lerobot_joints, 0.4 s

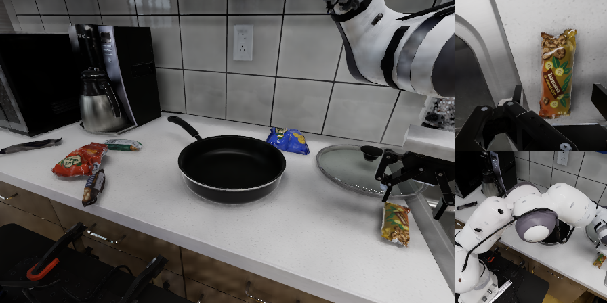R joints -42 40 -10 -92 9 132 -44, 443 -538 59, 0 0 -100, 25 97 0, 76. Camera 15 -318 347, 83 30 -47, 34 -94 2
{"j1.pos": -42.1, "j2.pos": 40.5, "j3.pos": -10.1, "j4.pos": -91.7, "j5.pos": 8.7, "j6.pos": 131.5, "j7.pos": -43.6, "grip.pos": 86}

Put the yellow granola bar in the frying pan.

{"j1.pos": -42.0, "j2.pos": 41.1, "j3.pos": -9.7, "j4.pos": -92.8, "j5.pos": 8.9, "j6.pos": 133.2, "j7.pos": -43.2, "grip.pos": 86}
